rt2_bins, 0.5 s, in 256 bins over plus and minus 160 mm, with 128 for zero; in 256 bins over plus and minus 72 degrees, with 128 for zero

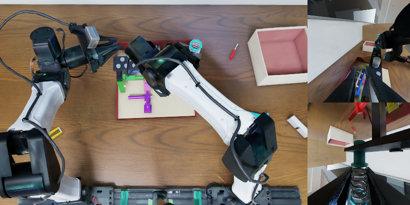R 396 -90 248, 64 -59 -49, 68 73 1, 32. L 417 133 261, 42 -90 -10, -91 -42 1, 21. Camera 24 27 900, 32 0 -95, 0 -100 0

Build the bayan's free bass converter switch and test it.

0 129 126 122 127 128 127 172 128 128 128 128 128 128 195
